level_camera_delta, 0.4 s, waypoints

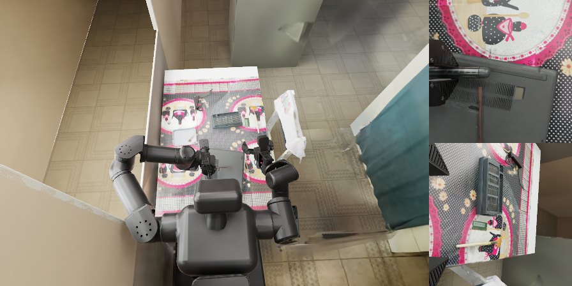R 204 1151 614, -16 56 81, 98 0 19, 108. L -49 1232 454, -1 100 -1, 100 1 7, 17. Camera 1301, -1 89 46, 100 1 0

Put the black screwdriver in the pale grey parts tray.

L498480512501499499483
